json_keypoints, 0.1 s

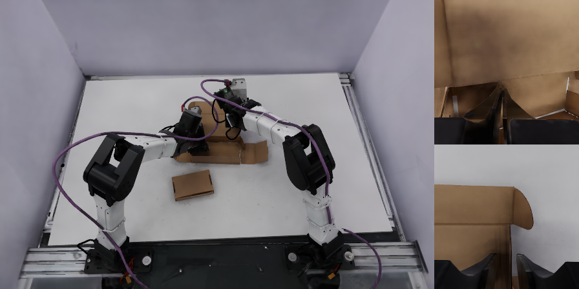R 467 -79 83, 68 -13 -72, -7 -99 11, 23. L 396 42 20, 56 -35 -76, -4 -92 39, 0. Camera -176 -4 969, 52 0 -85, -2 -100 -1
{"right": {"points": [384.6, -63.7, 169.2, 468.2, -57.4, 80.7, 465.0, -100.5, 85.3]}, "left": {"points": [329.2, 83.2, 110.3, 395.5, 32.4, 23.6, 396.3, 50.8, 15.7]}}

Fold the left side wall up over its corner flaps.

{"right": {"points": [382.2, -62.7, 180.5, 464.7, -56.5, 90.8, 461.8, -100.4, 95.9]}, "left": {"points": [329.2, 83.2, 110.4, 395.5, 32.2, 23.7, 396.3, 50.6, 15.8]}}
